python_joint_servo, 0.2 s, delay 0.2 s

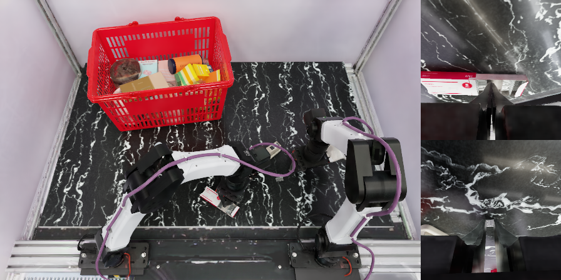R joints 3 99 56 -48 0 82, 275 -257 16, -1 1 -100, -98 -19 1, 11. L joints -62 125 91 -59 0 -28, 160 -26 16, -1 3 -100, -55 -83 -2, 0. Camera -170 13 957, 51 1 -86, 0 -100 -1
right.servo_j([0.046, 1.733, 0.979, -0.829, -0.008, 1.428])
right.gripper.move(0.011)
left.servo_j([-1.086, 2.177, 1.595, -1.032, 0.003, -0.492])
left.gripper.move(0.000)

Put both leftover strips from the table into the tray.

right.servo_j([0.078, 1.701, 1.011, -0.893, -0.008, 1.470])
right.gripper.move(0.008)
left.servo_j([-1.084, 2.174, 1.594, -1.035, 0.003, -0.492])
left.gripper.move(0.022)
